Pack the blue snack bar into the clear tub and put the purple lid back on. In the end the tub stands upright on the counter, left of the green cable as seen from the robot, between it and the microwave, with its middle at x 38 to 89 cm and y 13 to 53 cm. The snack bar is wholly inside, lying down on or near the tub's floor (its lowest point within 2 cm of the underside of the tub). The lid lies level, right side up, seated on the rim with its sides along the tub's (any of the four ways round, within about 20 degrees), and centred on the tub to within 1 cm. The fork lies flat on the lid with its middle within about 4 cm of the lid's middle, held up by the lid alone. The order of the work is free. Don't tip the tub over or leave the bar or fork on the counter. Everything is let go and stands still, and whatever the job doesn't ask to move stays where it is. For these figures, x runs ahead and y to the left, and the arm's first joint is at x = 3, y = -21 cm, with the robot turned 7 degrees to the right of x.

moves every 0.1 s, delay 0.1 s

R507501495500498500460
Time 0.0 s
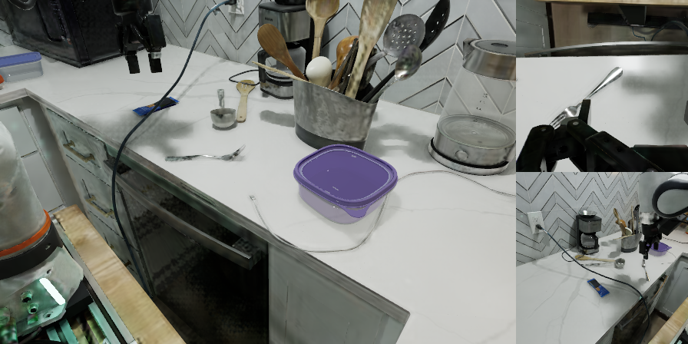C535 R444562426506596472427524564087e376479346

R514503490501496501460
R533506477501488502460
R550508466503482503460
R566511455504472504465
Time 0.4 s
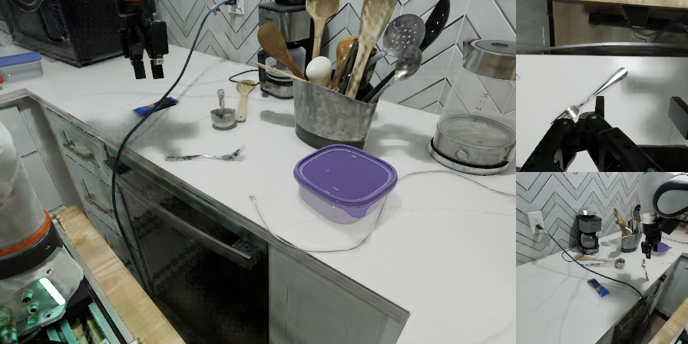C535 R451563422506596472422522558054e377479345

R574513448506465505475
R575513446507459506485
R572513447507456506495
R569512450507454506500
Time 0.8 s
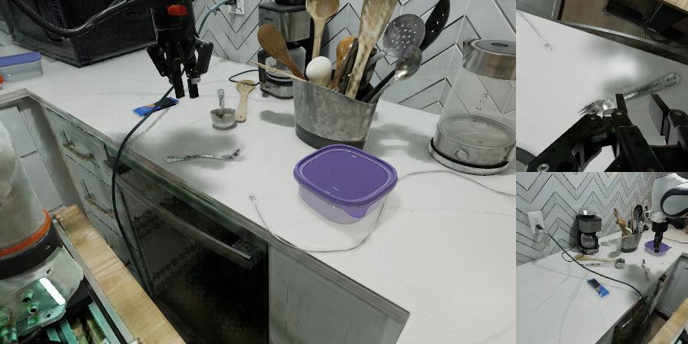C535 R474567407507598480405512527029e381478342

R567512453507453505500
R569513454507453506500
R571513455507453506500
R577512455506454506500
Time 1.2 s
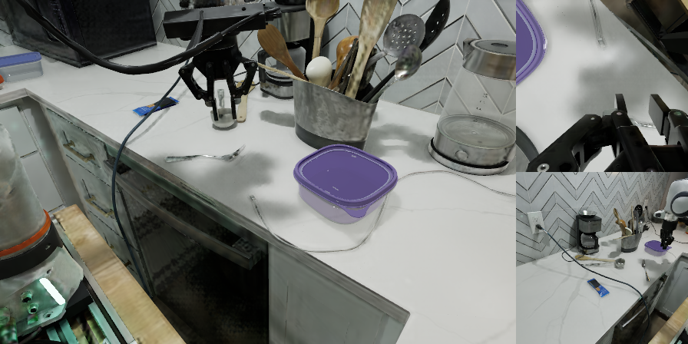C535 R492572391505600492402504482029e387478340

R583511454505455505500
R581510457504461505500
R579510461503467504500
R566507472501476503500
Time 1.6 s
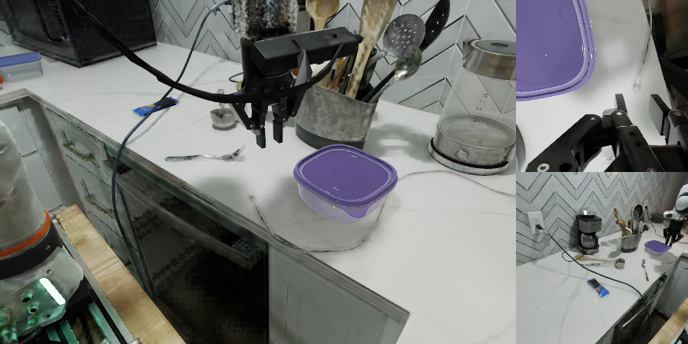C535 R513575376501600500417501445029e400477344

R554505481500483501500
R537502492499489500500
R524499499500493499500
R515497502500496499500
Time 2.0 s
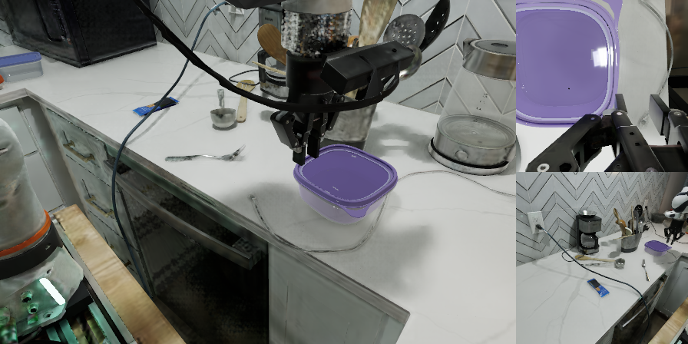C535 R524578371499600499425498434029e410476352

R510496503
R508495502
R506495502
R505496501
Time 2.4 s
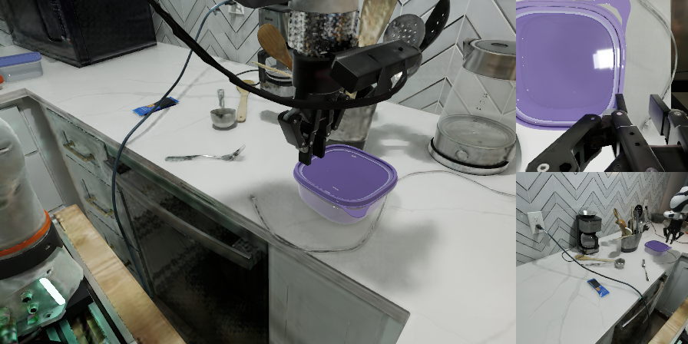C535 R525577371500600499426499433029e411476354

R503498501
R502500501
hold
hold
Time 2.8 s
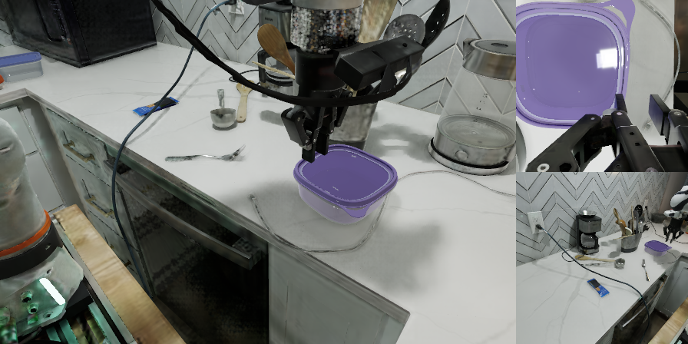C535 R526576371500600500426500432029e412477354

hold
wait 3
R501509498
R502518496
R503533494500501500500
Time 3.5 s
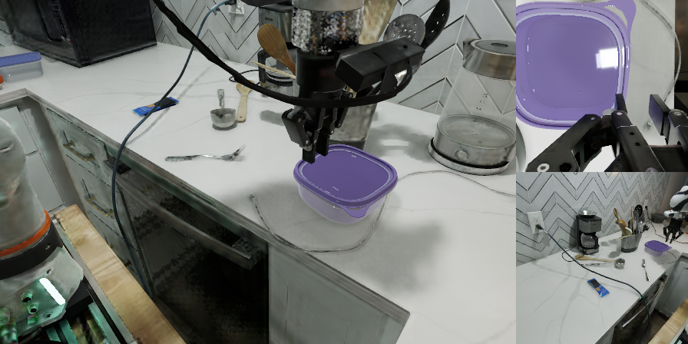C535 R527578371500600500426500433029e413477356

R504546494
R502545495
R500539496
R499529498
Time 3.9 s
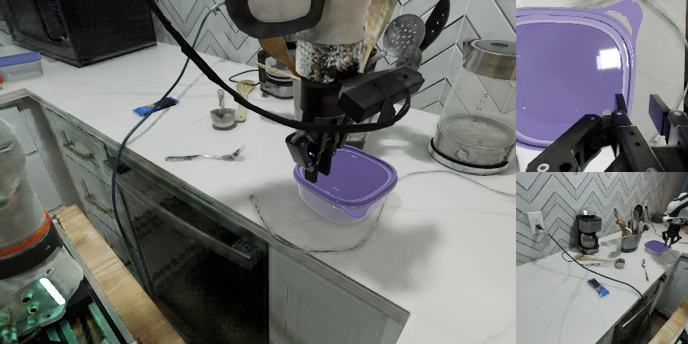C535 R528590370499600499426499433029e417478361

R499523499
R498515499
R497510498
R497506498
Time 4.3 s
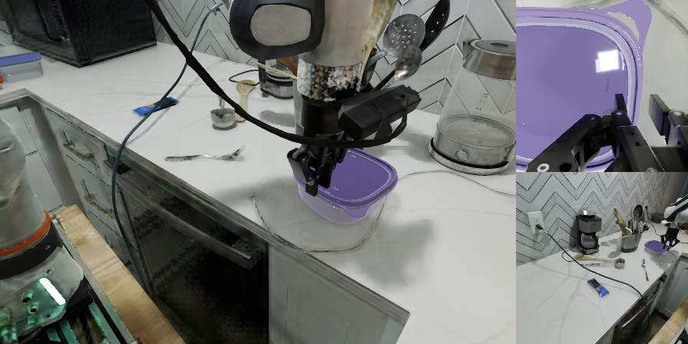C535 R528593370499600499426498433029e419478363

R497504499
R496504499
R496504499
R496504499
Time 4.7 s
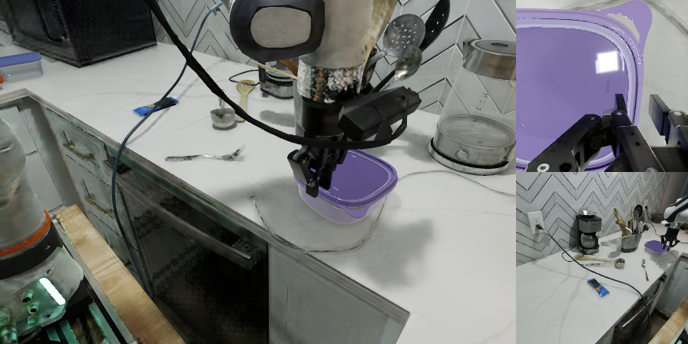C535 R529593370499600499426499433029e420478363

R495504500
R495503500
R494503500
R495503500
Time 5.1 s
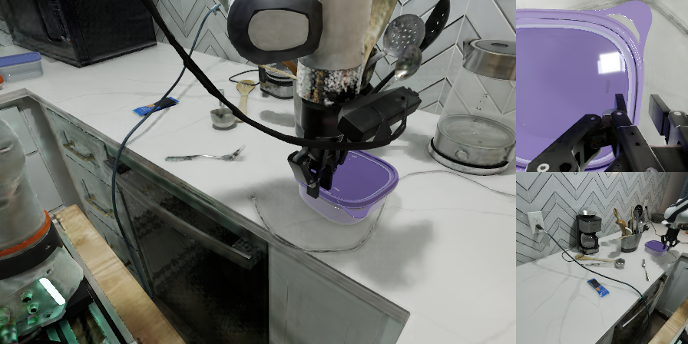C535 R529594369501600500426500433029e419478363

R495503500
R496503501
R496503501
R497503501
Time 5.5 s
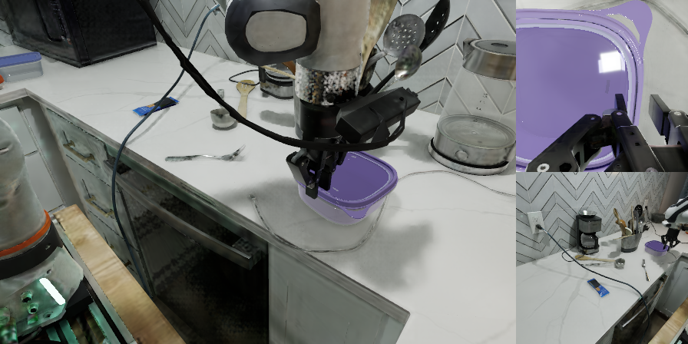C535 R528594369501600500425501433029e419478362

R497503501
R497503501
R497503501
R497503501
R497503501
R497503501
R497503501
R497502501500500501471
R497501500500500501471
R497501500500500501473
R498502499499500501483
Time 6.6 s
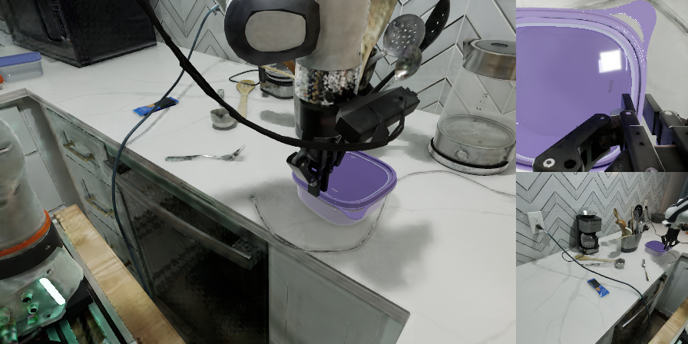C535 R528593369501600501425501433011e419478362

R498502499499500501488
R499502499499500501489
R497493498499500501489
R495484497
R488466489
R481448482
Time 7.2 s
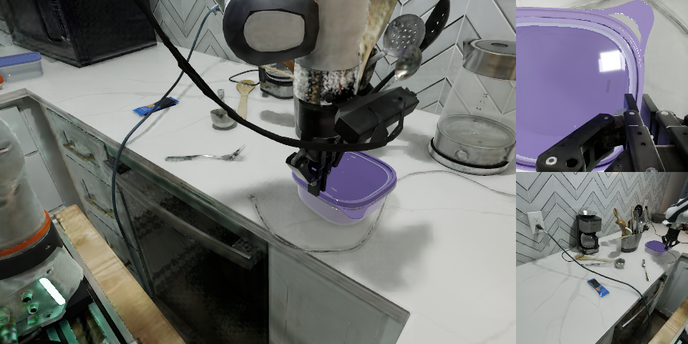C535 R527593368500600500426500433011e416478359

R469439490
R458436502
R443450526
R432464545502501498490
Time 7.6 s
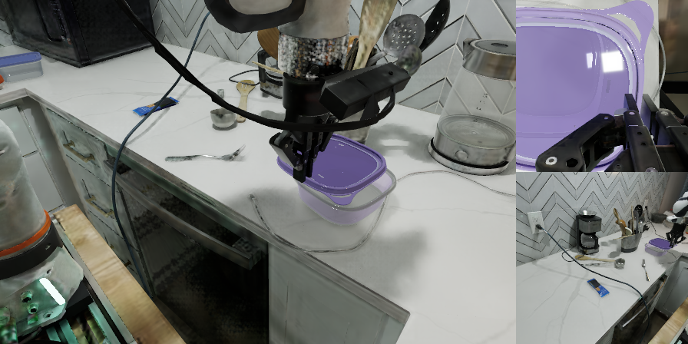C535 R517580368498600499427498432011e406477349

R426477557
R424484560
R425488559499501498490
R427488557
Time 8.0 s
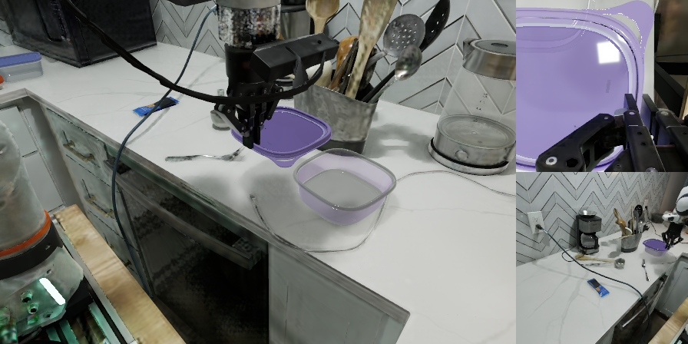C535 R494577388498600501428499430011e391478338

R429488557499501497490
R429487559
R429487562501502498490
R428487563501502499490
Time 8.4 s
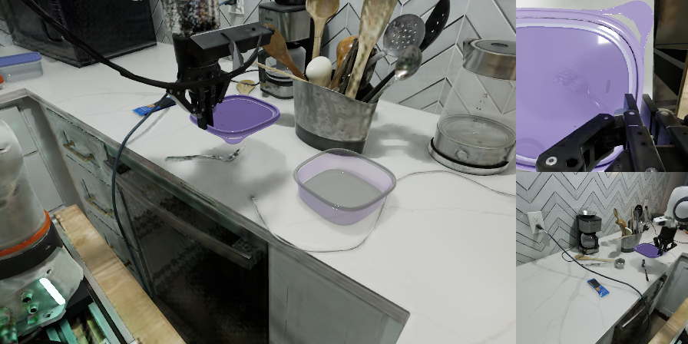C535 R472578406500600499430499429011e383481332

R429487564501501500490
R429487564
R430487565
R430487566501501500490
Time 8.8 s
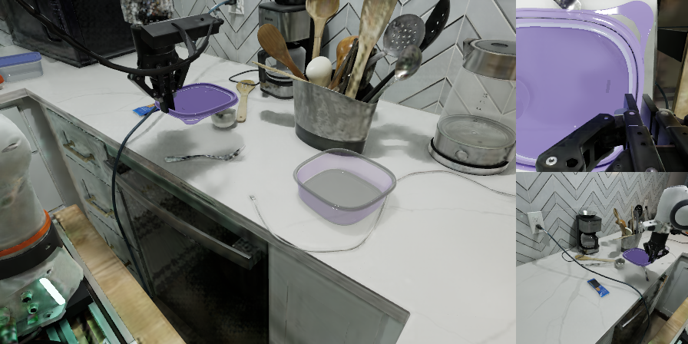C535 R449577425500600499431500428011e382482329

R431487568
R432488572
R433488577501501501490
R433488581
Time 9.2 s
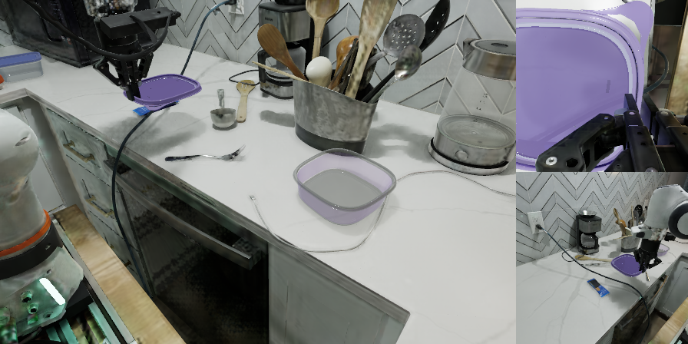C535 R426577441501600500432501427011e384480333

R432489584500500502490
R431489586
R429490588
R428490589500501502490
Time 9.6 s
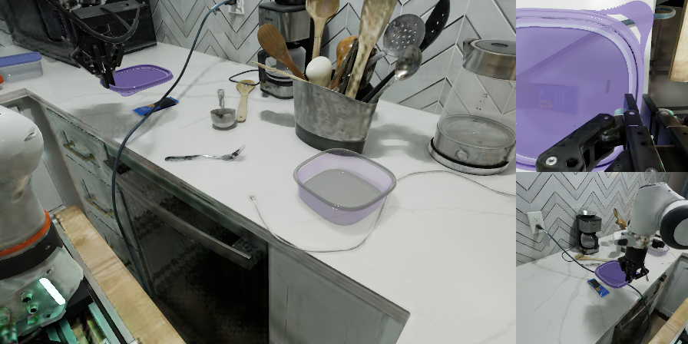C535 R405576459502600500434501425011e387477345

R426491589
R425491589500500502490
R425492590
R427492590
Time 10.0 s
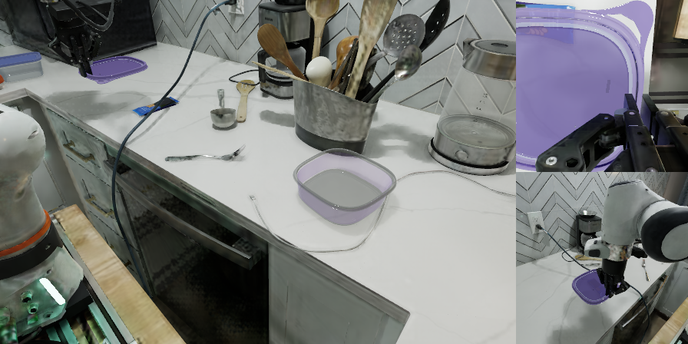C535 R383576479501600500435501424011e391476364

R427493590500501501490
R427493589
R427494588498501501490
R428494587
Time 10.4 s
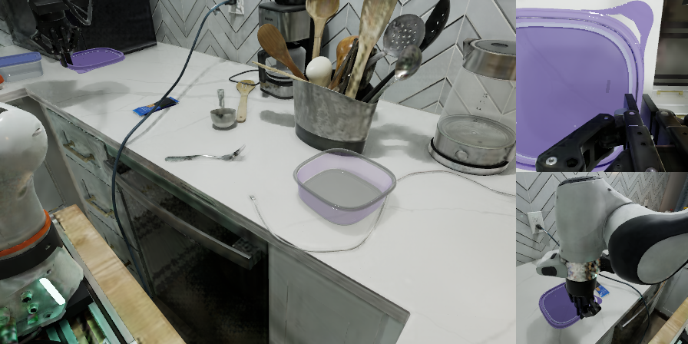C535 R357576502500600502437501422011e393483389

R430505586498502500490
R433516584498503500490
R447541571498503500490
R460560559498504499490
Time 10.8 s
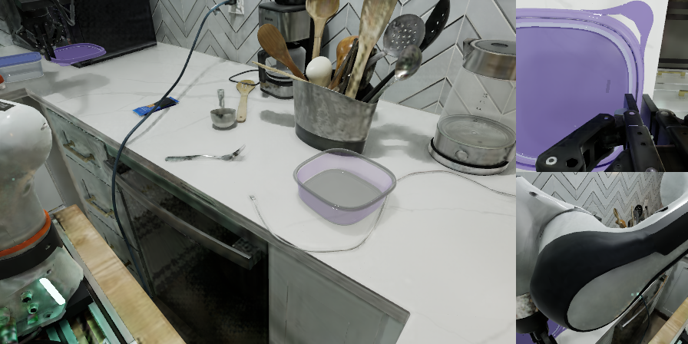C535 R339580518498600502439500421011e391493408

R480565542498504498490
R492560532499504498490
R499541525501504498490
R502524521503504498490
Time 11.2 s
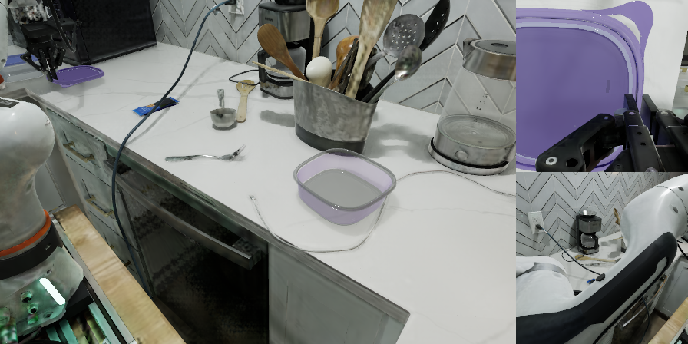C535 R333601524498600497439496421011e388506421

R502512519503504497490
R502507517503504497490
R502505515503504497490
R503504515503504497490
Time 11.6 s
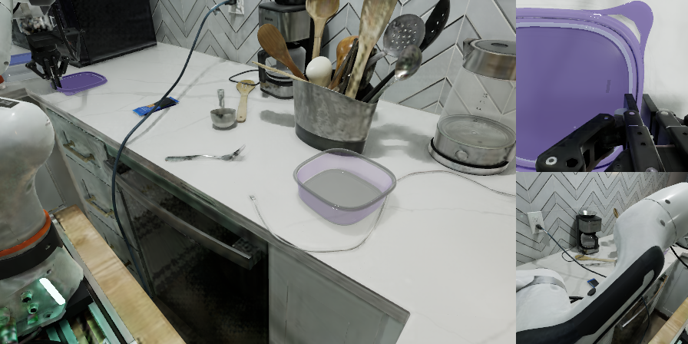C535 R333604525498600497439496421011e388508423

R503504514503503497490
R503503514502503497490
R503503513502503497490
R502502512502503498490
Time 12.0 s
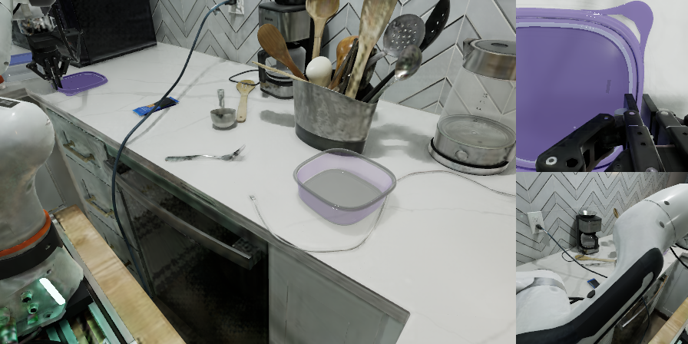C535 R333605526499600498438498422011e387509423

R501501509501502498490
R501501505
R501501502
R502501500
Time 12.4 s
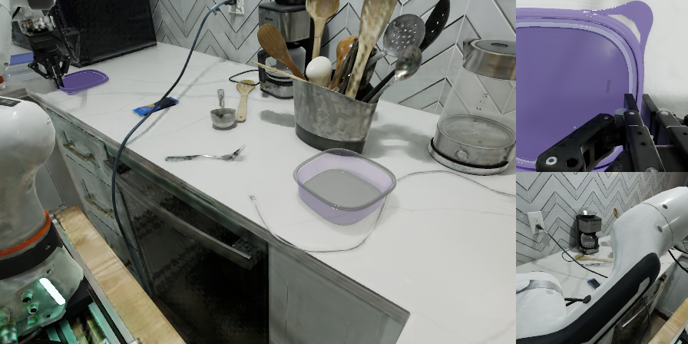C535 R333605529500600500436500423011e386511424

R502501498
R502501498
R502501497
R502501497
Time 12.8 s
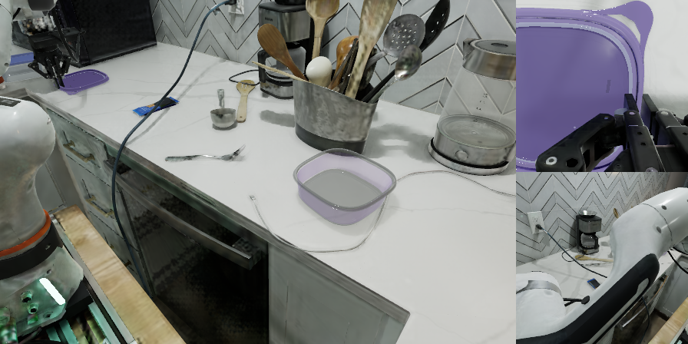C535 R333605529500600500436500423011e386511425

R502501497
R502501497
R502501498
R501501498
R501501498
R501501498500500500540
R501501498500500500540
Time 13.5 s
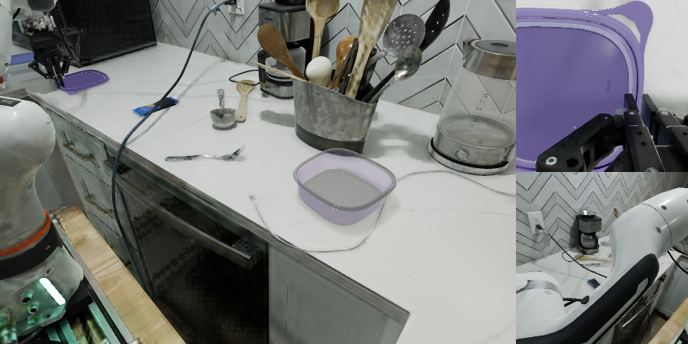C535 R333605529500600500436500423011e386511425

R501501498500500500540
R502501498500500500540
R501492499501500500537
R501483500501500501528
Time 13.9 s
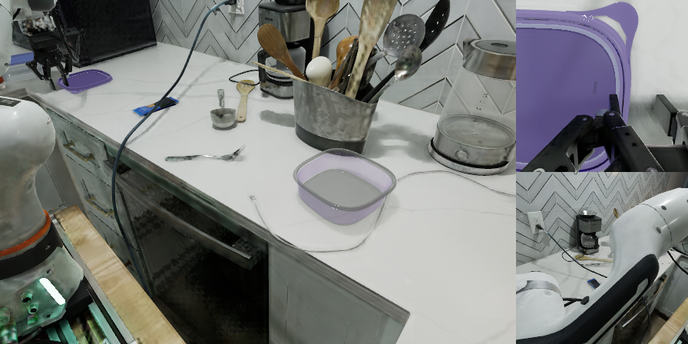C535 R334606528501600499436500423049e386511425

R503460499501504501518
R504439497501508501509
R519421488501518501500
R531413478501525502500
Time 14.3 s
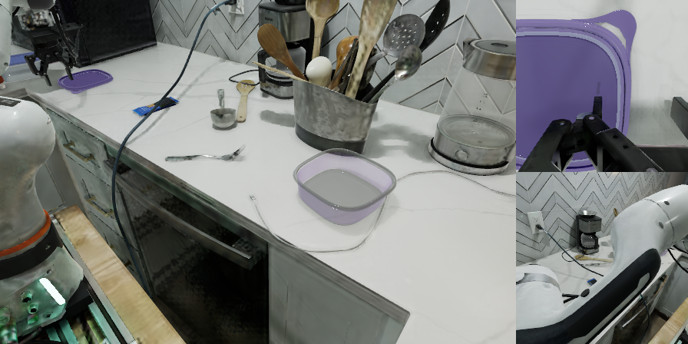C535 R336597529502600499431501428067e387508422

R550428464501534502500
R565448452501539502500
R574471443501543501500
R575485440501544501500
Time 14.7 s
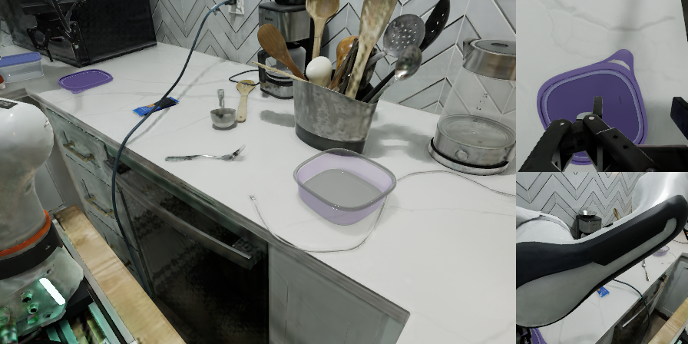C535 R353580522502600498410500457067e392496412

R572492442503545501500
R568493443504546501500
R566493444504546501500
R565492444505546501500
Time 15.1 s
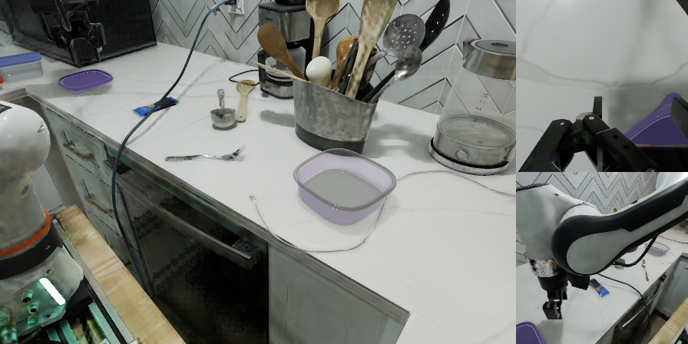C535 R377580509502600496400502502067e397485397

R567491445505546501500
R569492444506545501500
R570492445506543501500
R570493445506540501500
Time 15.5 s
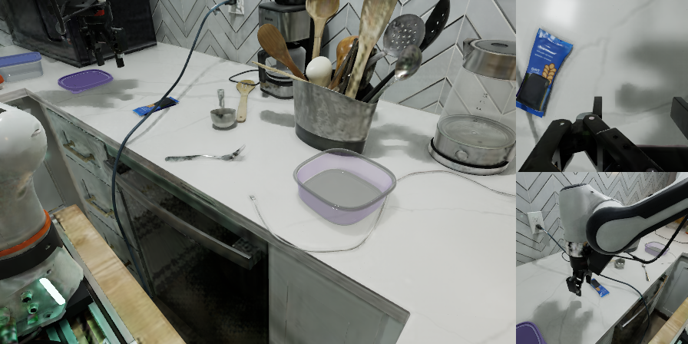C535 R401580495501600495411504546067e399479384

R557505453506532501500
R544516462506525501500
R522524476505516501500
R506526487505509501500
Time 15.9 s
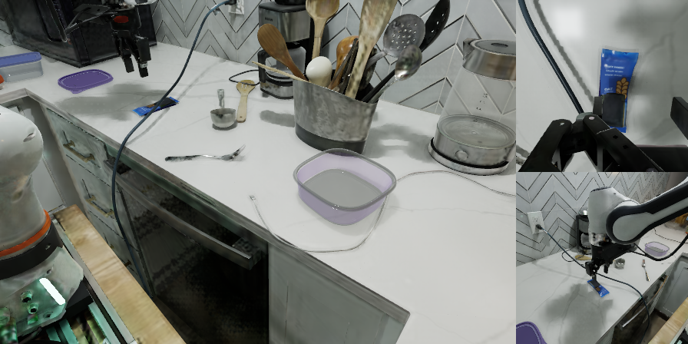C535 R420584483501600495427504569067e399477375

R496516495505504501500
R493506500505502501500
R493499503505502501500
R494496505505502501500
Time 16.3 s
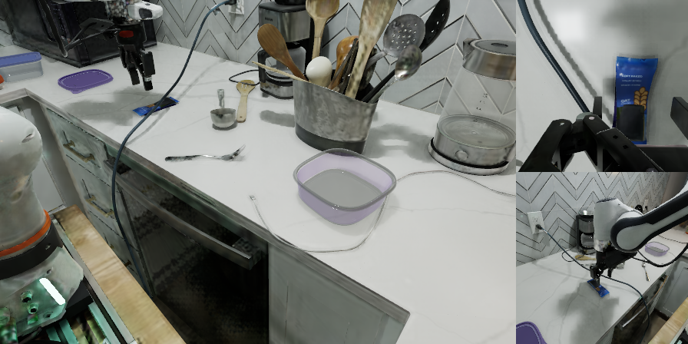C535 R421589481501600496429504571067e399477375

R494495505505501501500
R494495504505501501500
R494496502504501501500
R495496500
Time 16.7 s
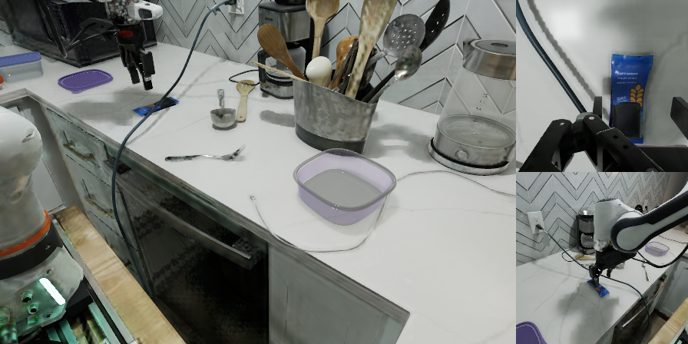C535 R420589482500600499430501571067e399477374

R497496498
R499497498
R501499498
hold
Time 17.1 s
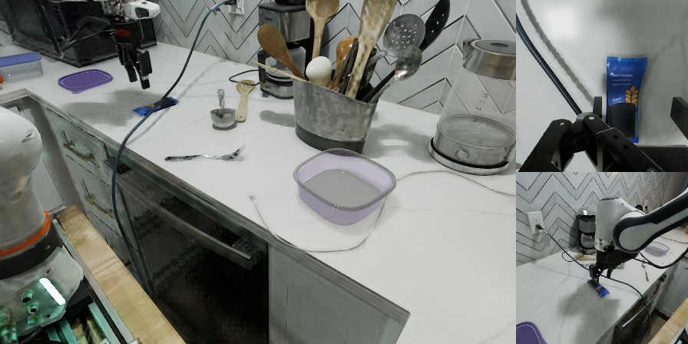C535 R419588482500600500430500572067e398476373

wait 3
R500501502
R500501502
R500501502
hold
hold
R500511502503499496500
R499521502507499492500
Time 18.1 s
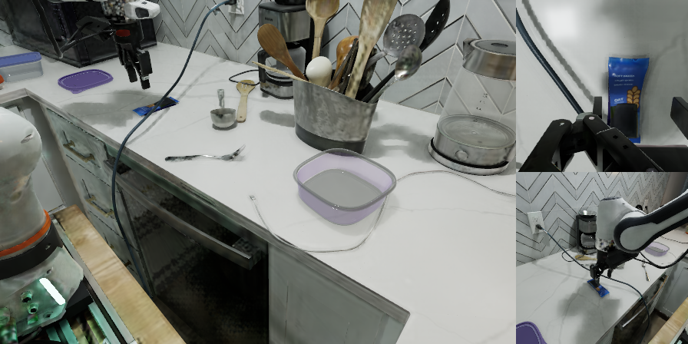C535 R419589482501600502430499572067e398476372

R500538501512500485500
R501549498516500480500
R500545495512500484500
R499536494507500492500
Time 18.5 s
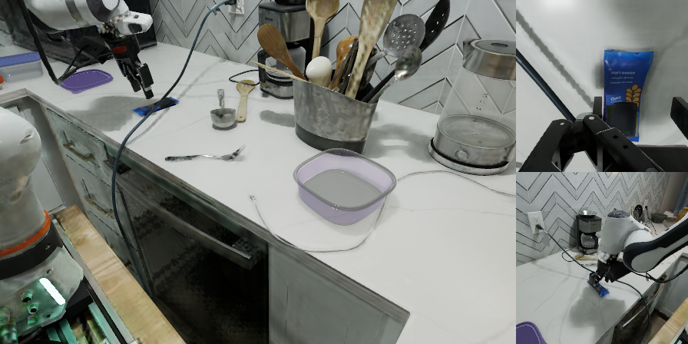C535 R419600483516598515430500571067e398477373

R502525497503501497500
R506517502
R505511503
R503507502
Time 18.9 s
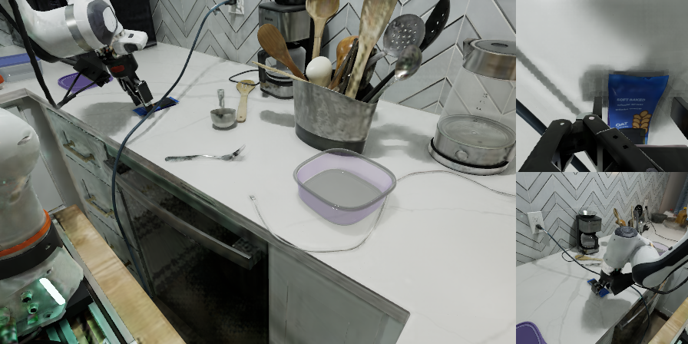C535 R419606482517597518430499572067e398477375

R502504502
R502502502
R502501502
R502501502
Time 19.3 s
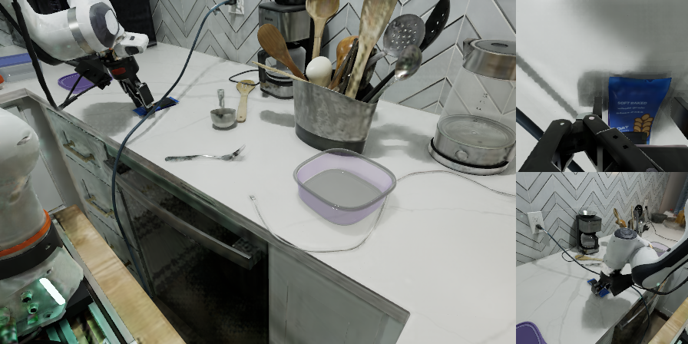C535 R419607482517597518430499572067e399477376

R501501501
R501501501
hold
hold
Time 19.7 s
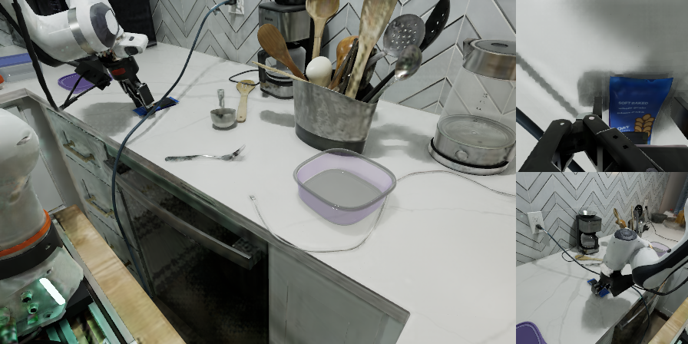C535 R420607482518597518430500572067e399477376

hold
hold
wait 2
R500500501500499500460
R500500501500499500460
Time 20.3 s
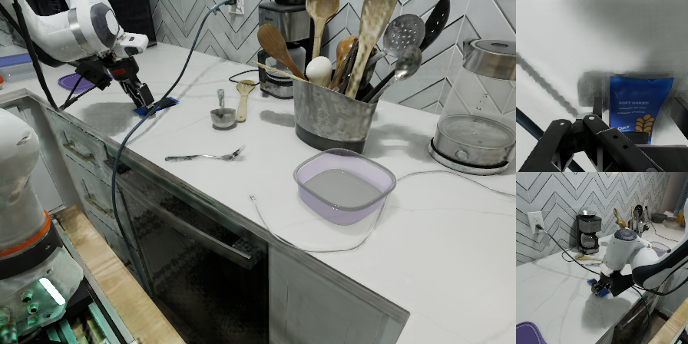C535 R420607482518597518430500572064e399477376

R500500500500499500460
R499500497500500500460
R499500496499500500460
R499500496499500500460
